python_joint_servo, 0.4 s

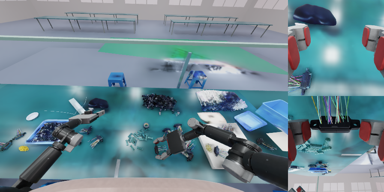R joints -61 91 -137 27 77 -48 -102, 350 -126 50, -6 63 -78, -100 -5 3, 86. L joints -89 -91 108 -89 23 42 -31, 622 420 203, 76 1 -65, 2 -100 1, 106. Torso joints 250. Base. Camera 80 -2 960, 71 -1 -70, 0 -100 2
right.servo_j([-1.066, 1.593, -2.397, 0.476, 1.352, -0.839, -1.772])
right.gripper.move(0.086)
left.servo_j([-1.547, -1.593, 1.889, -1.552, 0.396, 0.739, -0.543])
left.gripper.move(0.106)
torso.move(0.250)
base.move(0.000, 0.000, 0.000)

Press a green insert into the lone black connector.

right.servo_j([-1.067, 1.591, -2.392, 0.485, 1.342, -0.838, -1.769])
right.gripper.move(0.081)
